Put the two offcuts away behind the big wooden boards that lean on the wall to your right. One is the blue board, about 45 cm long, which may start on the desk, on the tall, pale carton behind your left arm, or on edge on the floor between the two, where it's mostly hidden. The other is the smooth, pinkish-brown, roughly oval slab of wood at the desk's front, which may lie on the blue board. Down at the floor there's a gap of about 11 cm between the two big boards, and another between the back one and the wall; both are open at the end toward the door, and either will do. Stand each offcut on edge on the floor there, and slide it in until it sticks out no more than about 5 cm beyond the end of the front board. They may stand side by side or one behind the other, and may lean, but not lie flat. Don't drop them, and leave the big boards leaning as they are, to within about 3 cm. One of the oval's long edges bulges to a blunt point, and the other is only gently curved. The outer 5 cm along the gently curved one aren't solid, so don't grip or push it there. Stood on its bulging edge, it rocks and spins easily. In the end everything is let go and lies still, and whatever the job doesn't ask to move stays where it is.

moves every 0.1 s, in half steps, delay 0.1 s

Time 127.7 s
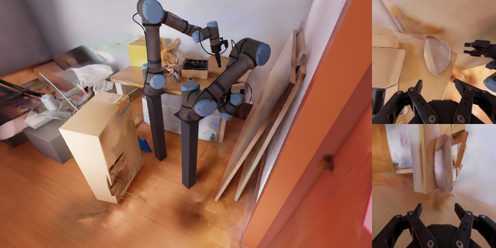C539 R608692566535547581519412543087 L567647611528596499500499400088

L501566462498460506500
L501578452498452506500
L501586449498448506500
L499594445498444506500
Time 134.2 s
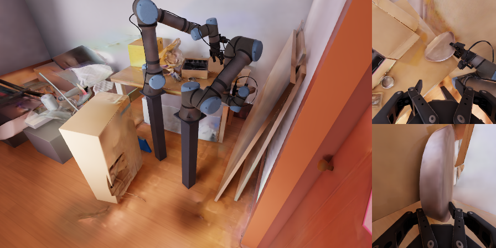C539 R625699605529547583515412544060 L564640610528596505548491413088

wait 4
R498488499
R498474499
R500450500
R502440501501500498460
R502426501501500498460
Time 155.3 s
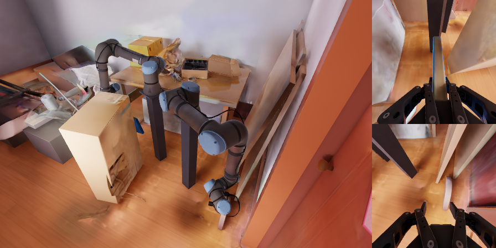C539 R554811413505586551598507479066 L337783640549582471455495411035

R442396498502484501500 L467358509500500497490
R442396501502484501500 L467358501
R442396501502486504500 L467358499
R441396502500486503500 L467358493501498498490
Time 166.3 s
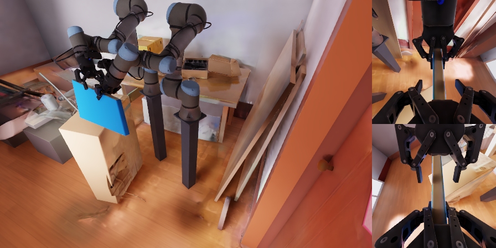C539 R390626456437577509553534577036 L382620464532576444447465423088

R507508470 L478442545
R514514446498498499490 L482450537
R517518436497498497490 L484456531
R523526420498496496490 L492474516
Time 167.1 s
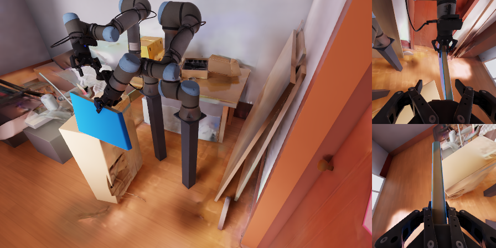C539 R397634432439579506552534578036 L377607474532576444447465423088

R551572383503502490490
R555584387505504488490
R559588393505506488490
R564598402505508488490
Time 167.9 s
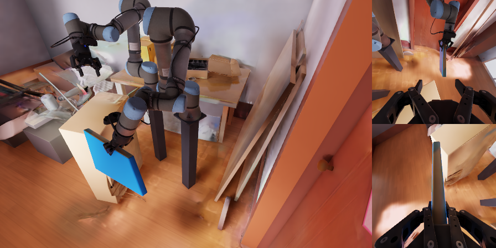C539 R418665394451586514563523574036 L377607474532576444447465423088

R578614438505518488490
R581618447506520490490
R584618450506520490490
R584618458508522491490
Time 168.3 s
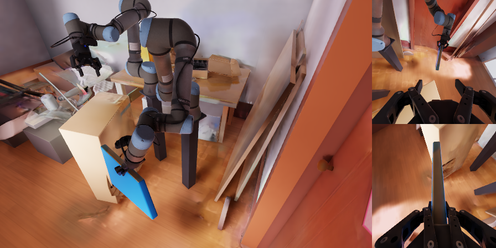C539 R430683383459589521571517568036 L377607474532576444447465423088

R586618463506522492490
R589620468508526494490
R591620472507526495490
R591618475507528495490
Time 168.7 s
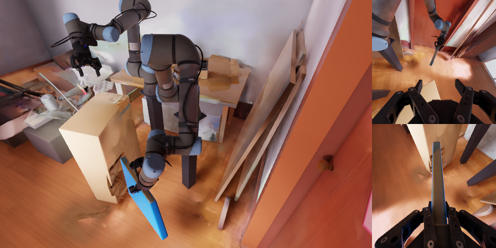C539 R446704375467590529581511558036 L377607474532576444447465423088

R592618478505526494490
R593618479505528494490
R595620483507528495490
R595618486507528498490
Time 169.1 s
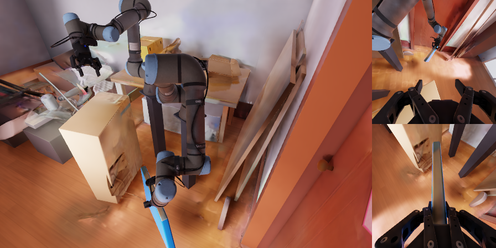C539 R465728369477590538591507541036 L377607474532576444447465423088

R596618489507528498490
R597618490504528498490
R598618488504528498490
R599616491504528498490
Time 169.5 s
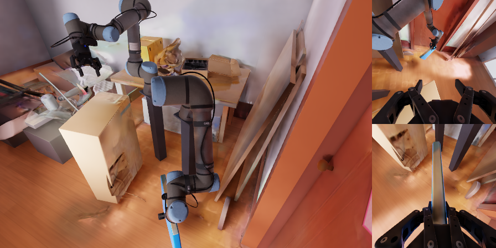C539 R482750365485589543597505524036 L377607474532576444447465423088

R599614491506530500490
R600614495506528500490
R602614497504528501490
R601612501504526501490
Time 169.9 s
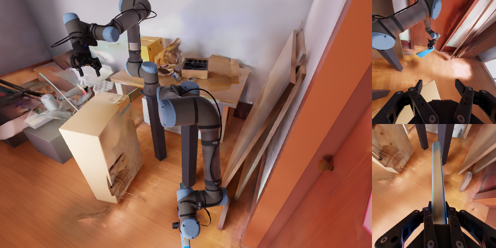C539 R501770362493588547600504506036 L377607474532576444447465423088

R602612499504528501490
R601614498504528501490
R599616500502528501490
R591614500503528500490
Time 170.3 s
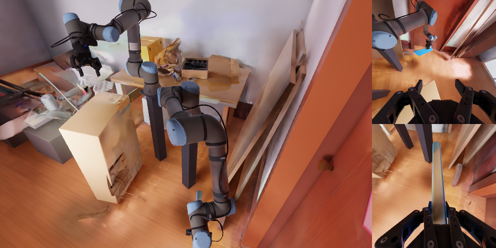C539 R519791361501588548599505489036 L377607474532576444447465423088

R587612502501528498490
R572604501503526497490
R563598503501524496490
R547584500501522496490
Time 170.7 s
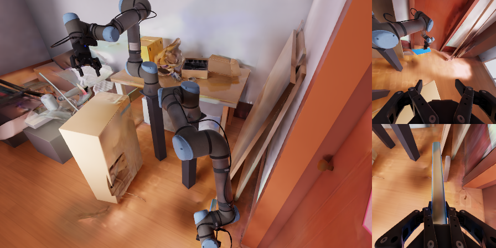C539 R534810359510588547596504472036 L377607474532576444447465423088

R540576502501520496490
R529560503501516496490
R522550505501514496490
R510528506503508497490
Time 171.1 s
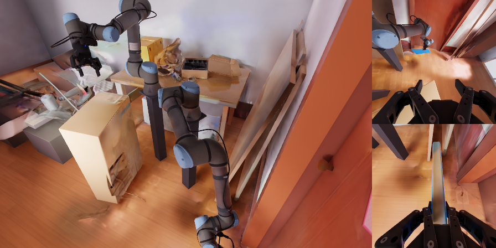C539 R541823358518588545592501461036 L377607474532576444447465423088

R505514507
R499504507
R501502508
R499502507
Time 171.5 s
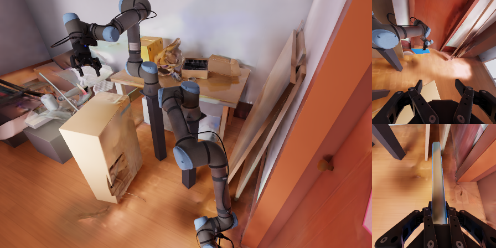C539 R542825358520587544591500459036 L377607474532576444447465423088

R501502508
R500502503
R500502503
hold
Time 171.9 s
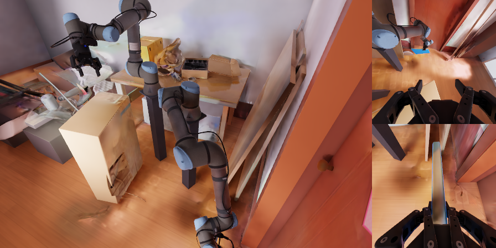C539 R542825359520587545591500459036 L377607474532576444447465423088

hold
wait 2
R502512504
R506526508
R510546513
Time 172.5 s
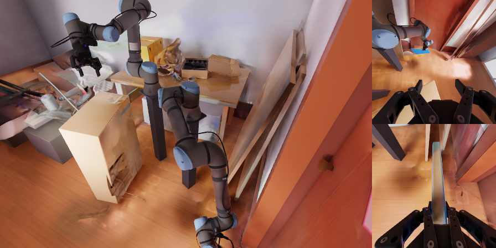C539 R542827359520587545591501459036 L377607474532576444447465423088

R513556519
R514560527
R517560535
R522546542501500498490
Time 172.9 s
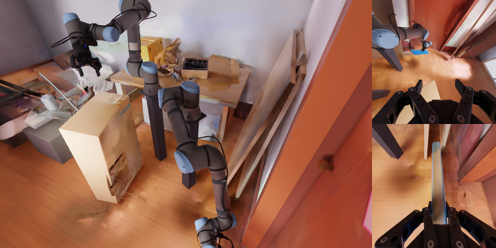C539 R544837363520587545591501459036 L377607474532576444447465423088

R523536548
R528520557504500498490
R530514567
R535508574
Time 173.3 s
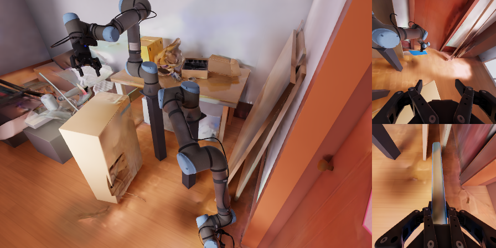C539 R549843373521586546591500458036 L377607474532576444447465423088

R534502568501500498490
R536502566
R534504568504500498490
R537504568
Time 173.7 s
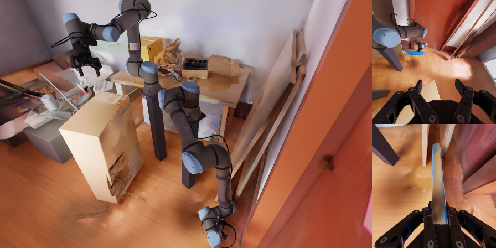C539 R554844384521585548591500458036 L377607474532576444447465423088

R536504569
R535502571501500498490
R536502569
R537504568504500498490
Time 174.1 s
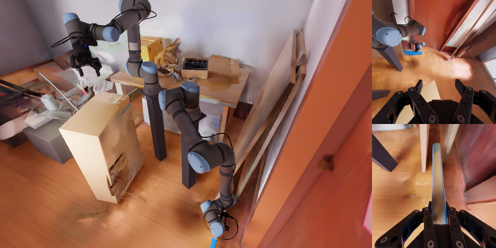C539 R561845399522584549591500458036 L377607474532576444447465423088

R536504569
R533506569
R531506575503500500490
R533506572
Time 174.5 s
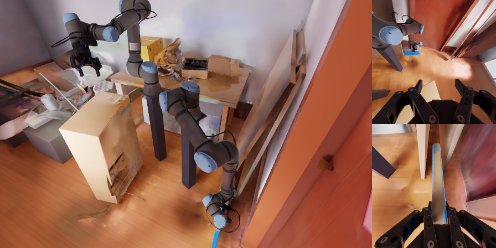C539 R567846412523583550591500458036 L377607474532576444447465423088

R534506575504500498490
R530508570
R527508564504500498490
R522506552
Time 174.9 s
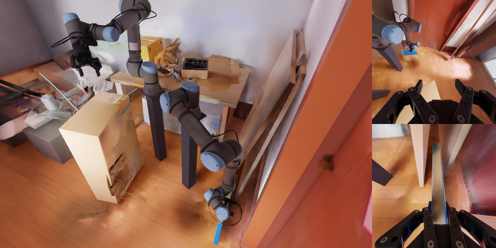C539 R573847423523582552591500458036 L377607474532576444447465423088

R518504544
R511502525
R504502511
hold
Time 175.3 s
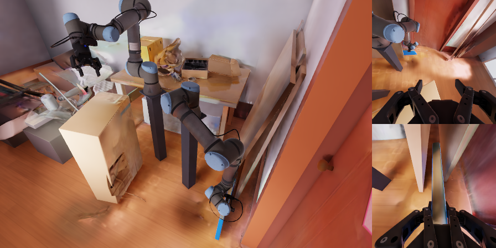C539 R576848431524582553591500458036 L377607474532576444447465423088

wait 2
R499504502
R499504502
R499506502
R499504502
R499504502
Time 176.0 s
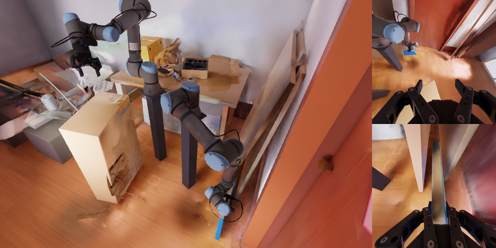C539 R576848431524582553591500458035 L377607474532576444447465423088

R499504502
R500506500
R500506500
R499504502
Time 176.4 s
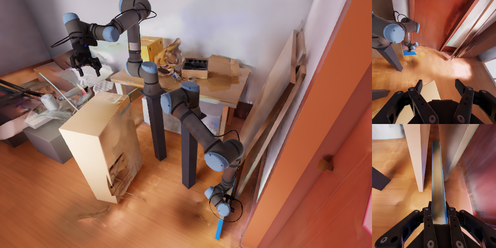C539 R576849431524582553591500458036 L377607474532576444447465423088

R499504502
R499504502
R500506500
R499504502
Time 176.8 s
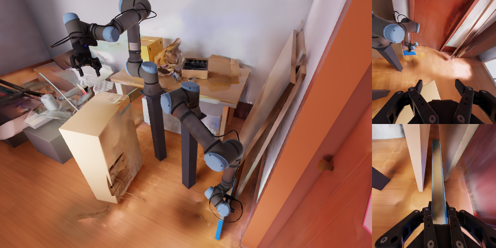C539 R576850431524582553591500458036 L377607474532576444447465423088

R499504502
R499504502
R500506500
R500506500
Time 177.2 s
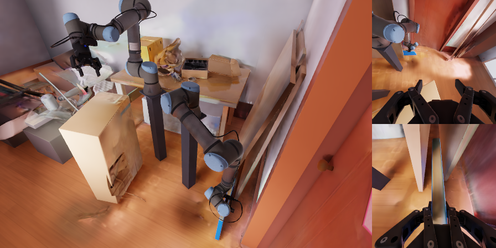C539 R576850431524582553591500458035 L377607474532576444447465423088

R500504500
R499504502
R499504502
R499504502
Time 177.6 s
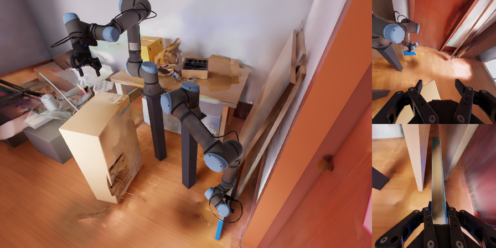C539 R576851431524582553591500458035 L377607474532576444447465423088

R500504500
R500500500
hold
R497498500
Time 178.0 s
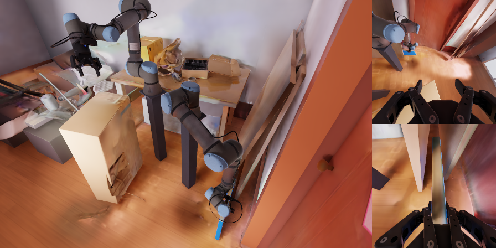C539 R576851431524581553591500458036 L377607474532576444447465423088

hold
hold
hold
hold
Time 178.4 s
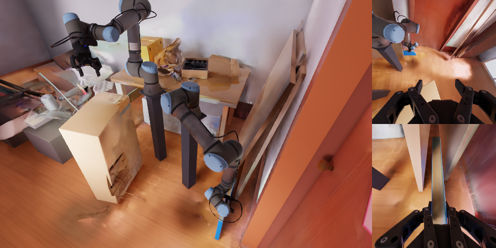C539 R576851432524582553591501458036 L377607474532576444447465423088

R503498497500500500526
R503498497500500500526
R501498498500500500526
R501498498500500500518
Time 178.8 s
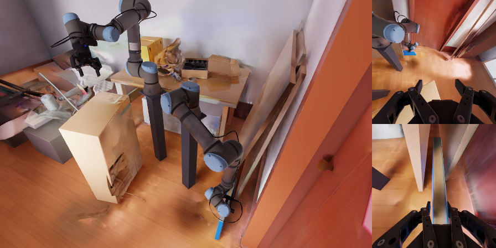C539 R576851431524582553591501458050 L377607474532576444447465423088

R496482492500500500506
R493466484
R486446473
R484438469
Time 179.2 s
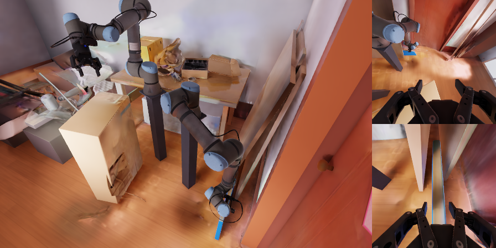C539 R576848430524582553591500458062 L377607474532576444447465423088

R486444467500504506494
R490456468501508508494
R492482460503516515481
R493498450504522517486
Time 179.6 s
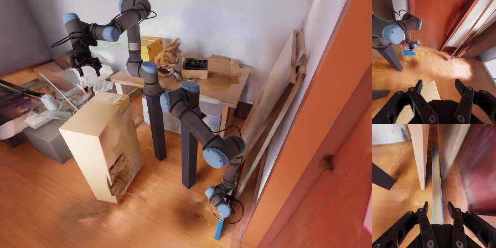C539 R573838423522582552589504455055 L377607474532576444447465423088

R489516426509530518469
R484522413511534517481
R470522402513540519461
R460516401510542519477
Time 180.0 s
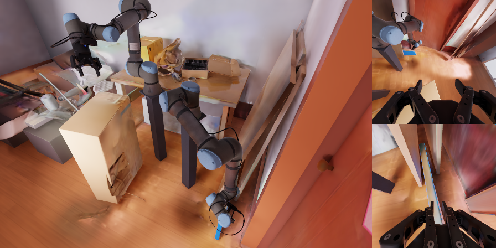C539 R571839409523582552578516440024 L377607474532576444447465423088

R454516417510544519478
R457520436511544517494
R463536456511544517500
R467550465510542516500
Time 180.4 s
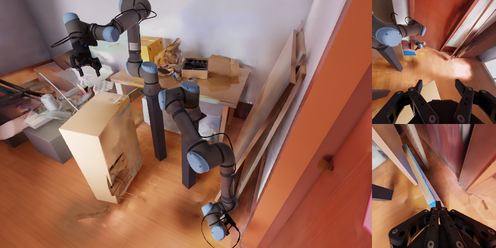C539 R564842393529581550556528422001 L377607474532576444447465423088

R470570477510540516500
R470578483510540516500
R475572492507534514500
R478562498507526511500
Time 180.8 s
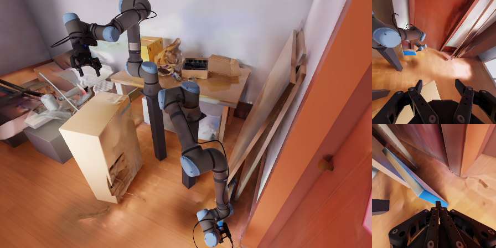C539 R559854388533582547531537413001 L377607474532576444447465423088

R487536503503514505500
R492516504503506503500
R498502506
hold
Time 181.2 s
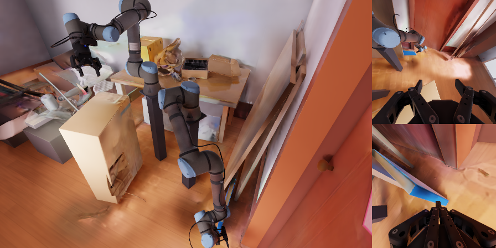C539 R557860388534582546522540411001 L377607474532576444447465423088

hold
hold
hold
R505502512501500498500
R512502520504500498500
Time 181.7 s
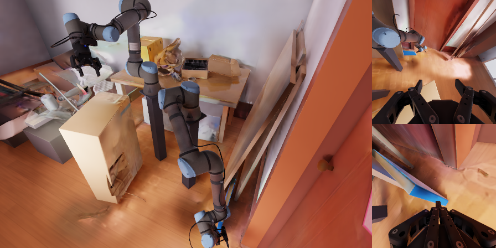C539 R557860388534582546522540411001 L377607474532576444447465423088

R515500528505500497500
R515500528505500497500
R516500531505500497500
R517500527505500497500
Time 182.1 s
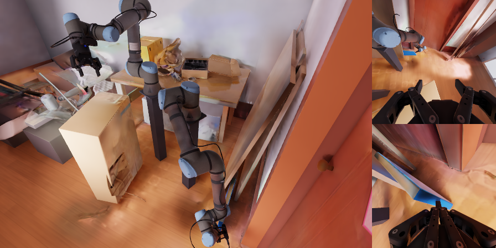C539 R559860392536580548523542412001 L377607474532576444447465423088

R516500531507500495500
R515502536507500495500
R517502548508500494500
R519504555508500494500
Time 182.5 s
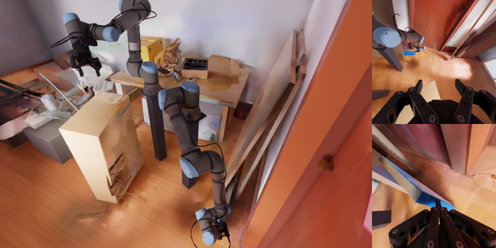C539 R563860398538577551524545414000 L377607474532576444447465423088

R524502565511500493500
R527504570512500492500
R500500500500500500500
R500500500
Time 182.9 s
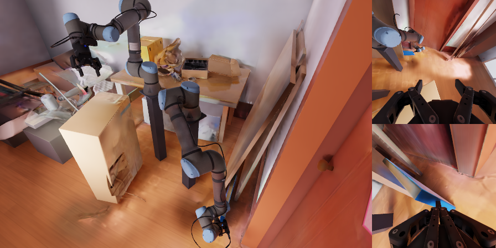C539 R566860405541573554526548416000 L377607474532576444447465423088

R479500466493500505500
hold
hold
R501498496
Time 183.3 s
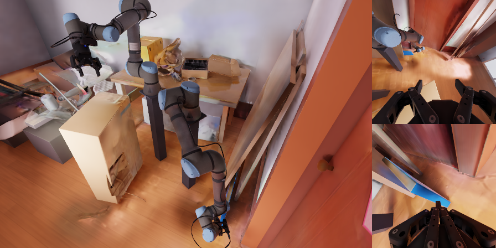C539 R565860404540574553525547415000 L377607474532576444447465423088

R501498496
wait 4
R505502509503500500500
R509504521504500498500
R514506530505500497500
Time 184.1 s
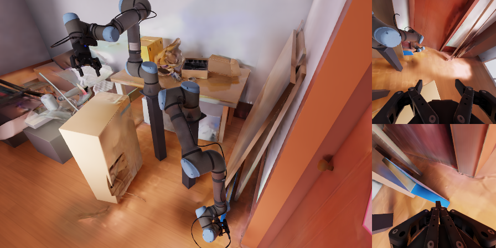C539 R565860404541574553526547415000 L377607474532576444447465423088

R512508536505500497500
R512506536507500495500
R512504536507500495500
R512502536507500495500
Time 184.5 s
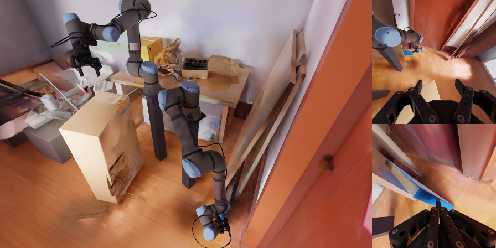C539 R568860409543571556527549417000 L377607474532576444447465423088

R512500536505500497500
R510500537507500498500
R509500539507500498500
R513500540508500496500
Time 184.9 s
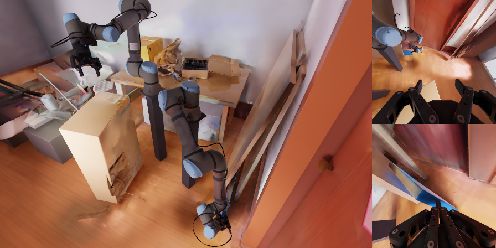C539 R570860414545568558528551419000 L377607474532576444447465423088

R514500546508500496500
R514500548508500496500
R514500548507498495500
R514502548507498495500
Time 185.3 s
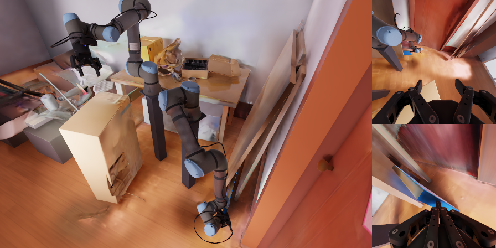C539 R573859420546565561529553421000 L377607474532576444447465423088

R514502548508500496500
R514502548508500496500
R514500548509500495500
R514500548509500495500
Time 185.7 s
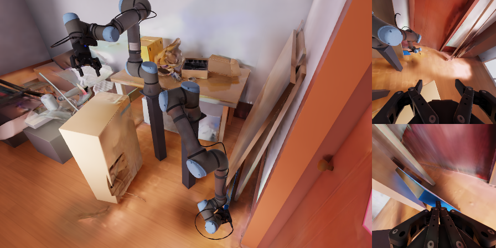C539 R577859428548560564532556423000 L377607474532576444447465423088

R514500548508500496500
R514502548508500496500
R514502548507498495500
R513502547509500495500
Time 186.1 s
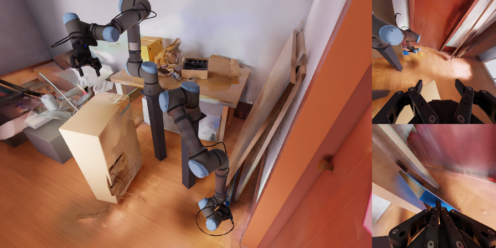C539 R580858435550555566534558426000 L377607474532576444447465423088

R513500547508500496500
R513500547508500496500
R514500548507498495500
R514502548509500495500
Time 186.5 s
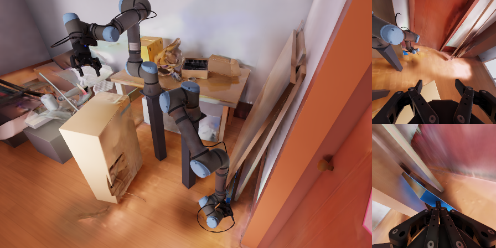C539 R583857442552551569536560429000 L377607474532576444447465423088

R514502546508500496500
R514500546508500496500
R514500546507498495500
R511500543508500496500
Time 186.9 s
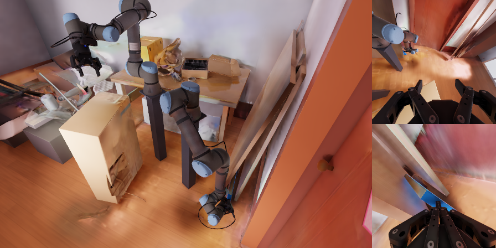C539 R587857450553546571538562432000 L377607474532576444447465423088

R509502539505500497500
R505502525
R500504516
R496502505
